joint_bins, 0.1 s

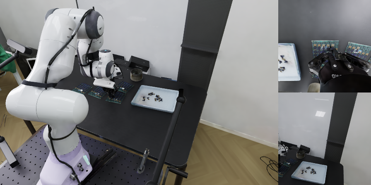R joints 13 46 1 -114 -2 159 10, 563 142 20, 0 0 -100, -8 100 0, 16. Camera -285 -437 862, 71 31 -63, 39 -92 -1

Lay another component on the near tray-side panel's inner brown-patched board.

128 128 128 128 128 128 128 0
